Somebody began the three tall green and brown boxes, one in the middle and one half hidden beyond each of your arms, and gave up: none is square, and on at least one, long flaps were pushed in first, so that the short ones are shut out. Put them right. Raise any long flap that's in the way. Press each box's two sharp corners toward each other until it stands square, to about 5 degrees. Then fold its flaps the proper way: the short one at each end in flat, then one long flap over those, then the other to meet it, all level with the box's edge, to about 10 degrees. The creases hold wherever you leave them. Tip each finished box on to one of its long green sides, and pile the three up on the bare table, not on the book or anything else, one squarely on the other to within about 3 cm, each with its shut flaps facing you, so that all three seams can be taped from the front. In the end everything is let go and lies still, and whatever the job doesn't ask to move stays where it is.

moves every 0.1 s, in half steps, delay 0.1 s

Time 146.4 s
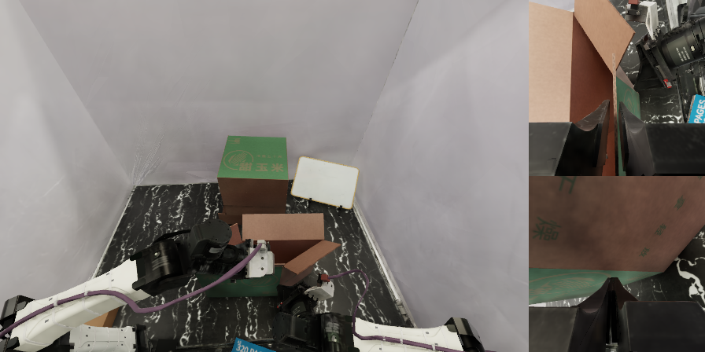C545 R520679305485544588569569477000 L508640305587547515499531405018

R554468454449498486500 L484496501500498504517
R558476454449498486500 L483474493500498504516
R560480455447496488500 L483450487500498504506
R561494459447494488500 L478428478498492500500
R561500461447490490500 L472422476496486500500
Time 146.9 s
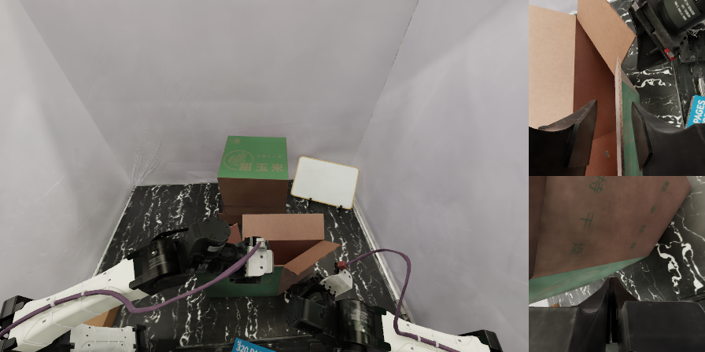C545 R530668302491564576569559458000 L508633304588545515500532405039

R557512468450484492500 L456456472490474499500
R548520472454478494500 L442482475484462497500
R537526483462470501500 L429502480483450493495
R525528490469464506500 L421508486481442488495
R513530507481458513500 L424508494481436484493
